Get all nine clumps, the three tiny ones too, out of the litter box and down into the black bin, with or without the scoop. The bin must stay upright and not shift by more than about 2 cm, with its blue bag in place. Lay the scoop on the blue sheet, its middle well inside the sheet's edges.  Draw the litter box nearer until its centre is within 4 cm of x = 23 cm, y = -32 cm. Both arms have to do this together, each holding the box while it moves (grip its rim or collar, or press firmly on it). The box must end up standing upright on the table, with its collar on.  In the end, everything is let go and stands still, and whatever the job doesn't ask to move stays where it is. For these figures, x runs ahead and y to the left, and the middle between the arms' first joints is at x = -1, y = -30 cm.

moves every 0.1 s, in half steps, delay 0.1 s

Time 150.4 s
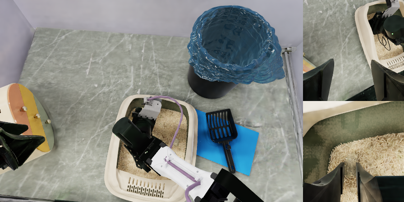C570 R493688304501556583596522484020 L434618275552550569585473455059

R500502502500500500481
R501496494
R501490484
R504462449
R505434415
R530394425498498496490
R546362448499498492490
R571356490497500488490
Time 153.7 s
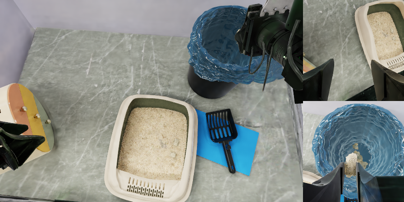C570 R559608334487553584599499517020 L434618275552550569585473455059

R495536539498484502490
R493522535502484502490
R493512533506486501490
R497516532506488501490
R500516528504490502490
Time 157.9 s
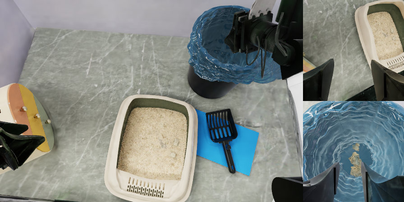C570 R560622343472559576594501534037 L434618275552550569585473455059

R465420399506472499500
R460448407500470496500
R452482416489466493500
R447496416485464491500
R436492415487462491500
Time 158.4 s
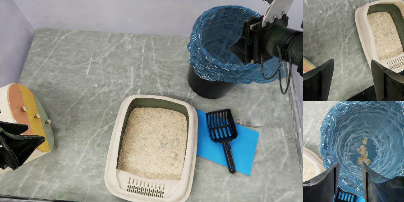C570 R557611328462558572589500546037 L434618275552550569585473455059

R428492414489460491500
R430502414487460491500
R436502413489462491500
R442506415491464489500
R444510415493466487500
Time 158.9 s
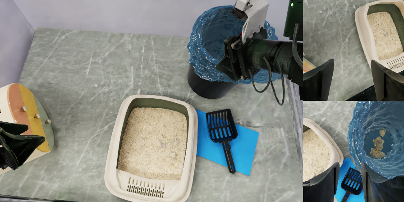C570 R546614317452567557577501563037 L434618275552550569585473455059

R448520414492468483500
R454534414490470479500
R465546421490474477500
R474554428490476475500
R480556433490478475500
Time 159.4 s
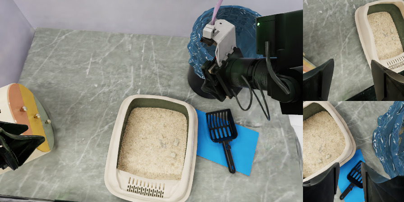C570 R537620306450575543565499576037 L434618275552550569585473455059

R480554435492478475500
R480554435494478474500
R482554435494478474500
R482552437494478474500
R483550443496478474500
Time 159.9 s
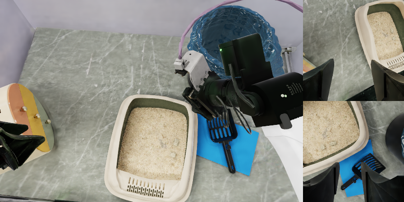C570 R532632296456585530554498584037 L434618275552550569585473455059

R483552443496480474500
R483554441496480474500
R483552443496480476500
R483548447498478478500
R484548449498478478500
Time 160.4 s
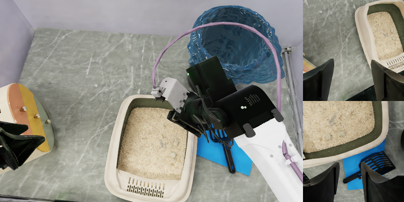C570 R527644286466592518543499590037 L434618275552550569585473455059

R484550449498478478500
R484554449498478478500
R484558449496478476500
R486562451494478476500
R486566455494478474500
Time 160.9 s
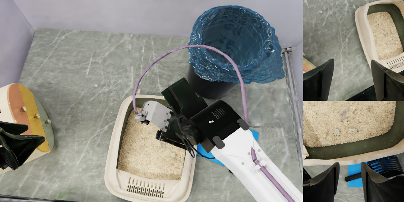C570 R523654277476596510531498595037 L434618275552550569585473455059

R490578459492478473500
R493590460489478471500
R497594466492484477500
R499592470495490484500
R502588476499494490500
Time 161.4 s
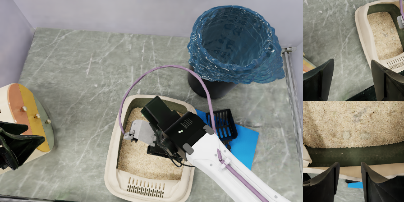C570 R519666271487599502520500598037 L434618275552550569585473455059

R500586482501496494500
R497584486502496496500
R499578490
R499568492
R501548492
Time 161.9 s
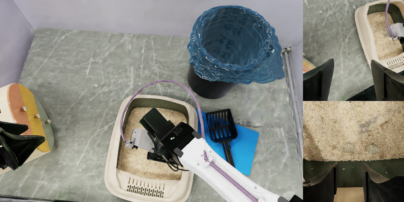C570 R519680269488599502518501598037 L434618275552550569585473455059

R503542490
R505538488
R509540483499498494500
R510542481497498492500
R510540481497498492500
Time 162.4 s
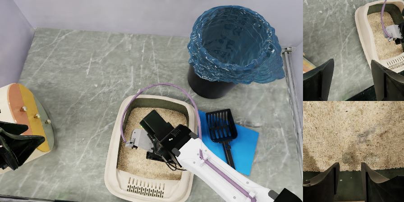C570 R518685270487599503518499598037 L434618275552550569585473455059

R510538481497498492500
R510536481497498492500
R510532479497498492500
R510526479497498492500
R512522479497498492500
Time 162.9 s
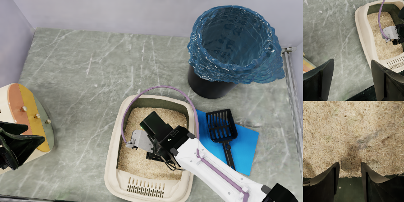C570 R518689270487599504518499598037 L434618275552550569585473455059

R512518479495498492500
R514518479495500492500
R512516479495500492500
R509510485497500494500
R505504494
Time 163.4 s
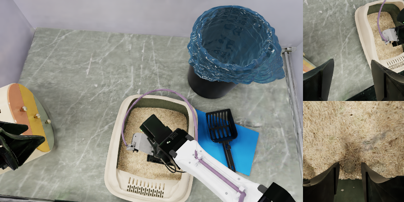C570 R519691268489599502516500599037 L434618275552550569585473455059

hold
hold
hold
R502500500500502500462
R502498500500500500462
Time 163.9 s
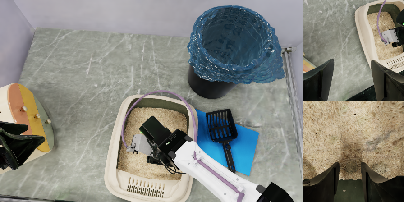C570 R519691268490599502517500599031 L434618275552550569585473455059

R502498500500500500475
R500498500498500500485
R500498500498500500485
R500498500498500500485
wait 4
R496488500
R496476500
R496430502
R493386507
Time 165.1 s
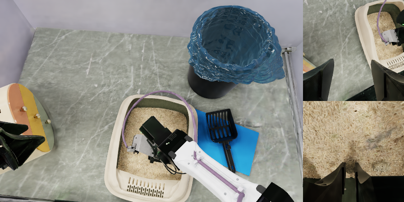C570 R520691267492600501517500599016 L434618275552550569585473455059

R495346514
R504324518505500506490
R520320520505502510490
R534330523505504514490
R547348530508510523490
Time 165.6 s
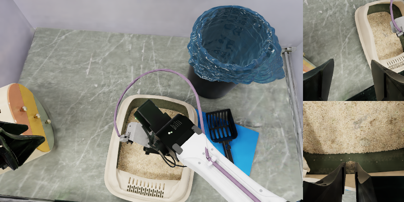C570 R517666273488599504519498598016 L434618275552550569585473455059

R547360536511514533490
R546368546516516543490
R541368559520516548490
R536370569523514552490
R535370575525514554490
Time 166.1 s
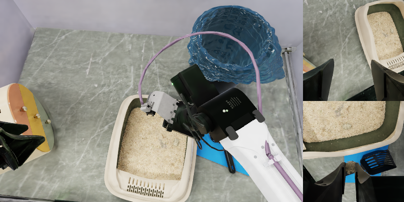C570 R527644283471595512534498594016 L434618275552550569585473455059

R533372577527512554490
R531374578527512554490
R529380580527512554490
R527390582525512554490
R527414576520510548490
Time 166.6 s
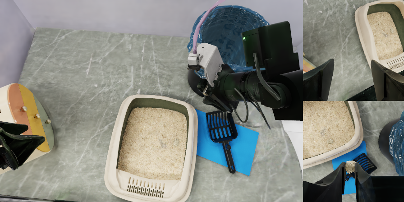C570 R537622299448579533549496587016 L434618275552550569585473455059

R526426572518510545490
R524434566519510538490
R524434568523512532490
R528438568525512528490
R534440571526514526490
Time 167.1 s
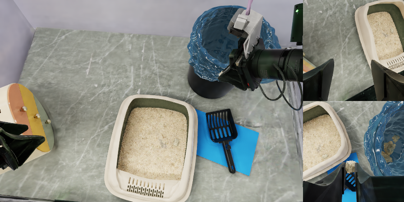C570 R546614311437565543559503581016 L434618275552550569585473455059

R540446573528514524490
R545452576528516524490
R541460581530516523490
R539472583530518523490
R534492585523516516490
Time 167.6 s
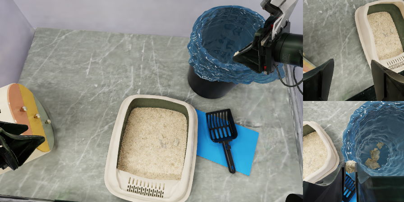C570 R555610322437553556568503573016 L434618275552550569585473455059

R529494584521514510490
R521490582520512504490
R519504585516510501490
R517512579514512497490
R516510569514512495490
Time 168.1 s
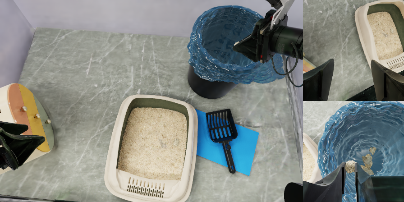C570 R559617334438550561573507568016 L434618275552550569585473455059

R513502557516512495490
R510484545518508494490
R510482541518508496490
R507486540516506497490
R505488540516506497490
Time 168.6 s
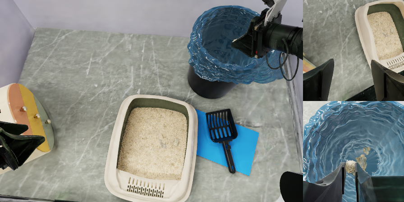C570 R561622340442551564576506564016 L434618275552550569585473455059

R505490540516506497490
R503488538516506497490
R503486536516504497490
R501488536514504497490
R499490532512504497490
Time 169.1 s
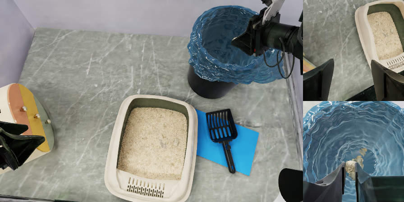C570 R562625343444552565578505562016 L434618275552550569585473455059

R498484528514504497490
R496472524516502497490
R496466520518500496490
R494466521518500498490
R494466521518500498490
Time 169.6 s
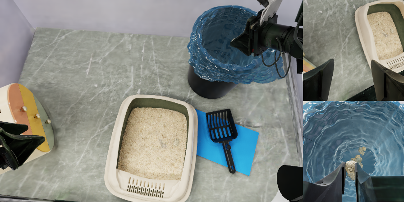C570 R563627344445553565579506561016 L434618275552550569585473455059

R496468518516500499490
R495472512512500499490
R499478506508500499490
R500486502
R502496500
